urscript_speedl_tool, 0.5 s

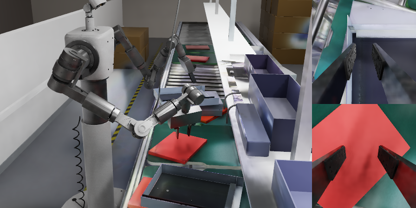R 142 797 1712, -2 92 38, 95 -10 29, 56. L 253 670 2303, 42 90 9, 21 1 -98, 26. Camera 872, 0 34 94, 100 0 0

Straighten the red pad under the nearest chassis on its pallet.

speedl(in_tool([-0.314, -0.116, -0.082, 0.14, -0.52, 0.17]), a=5) # right
rq_move(104) # right
speedl(in_tool([0.000, 0.000, 0.000, 0.00, 0.00, 0.00]), a=5) # left
rq_move(188) # left
